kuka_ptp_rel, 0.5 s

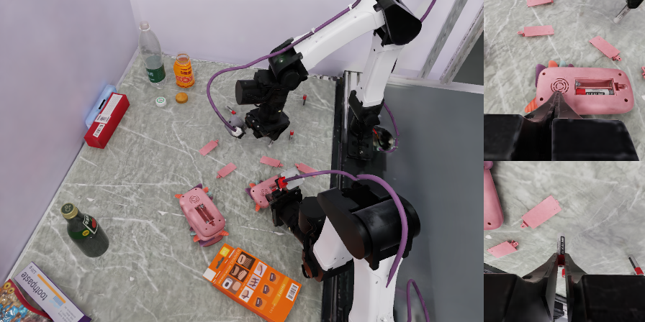R joints 25 92 60 -49 -2 -18, 250 -192 74, 14 10 -99, 68 -73 2, 9. L joints -58 114 20 81 -9 -2, 231 -23 39, 65 -73 -21, -75 -66 1, 0. Camera 216 461 850, 10 -58 -81, -98 -19 1

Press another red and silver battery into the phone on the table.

R: PTP_REL {A1 13.13, A2 -18.61, A3 -22.68, A4 30.63, A5 5.87, A6 14.07}
R: GRIP(0.0)
L: PTP_REL {A1 -0.05, A2 0.04, A3 0.12, A4 -0.09, A5 -0.05, A6 -0.01}
